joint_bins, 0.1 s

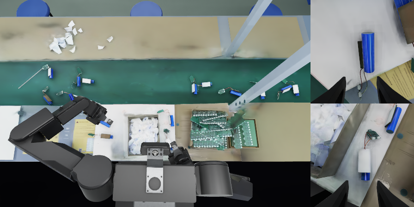R joints 11 36 77 -143 23 -48 78, 126 -94 105, 52 28 -80, 48 -88 1, 39. L joints 59 -63 -81 105 25 -71 -40, 296 319 73, -4 -3 -100, -87 49 2, 42. Camera 53 -1 1164, 30 1 -95, 3 -100 0

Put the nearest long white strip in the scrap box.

128 128 128 129 128 128 128 101 130 131 133 110 98 120 160 112
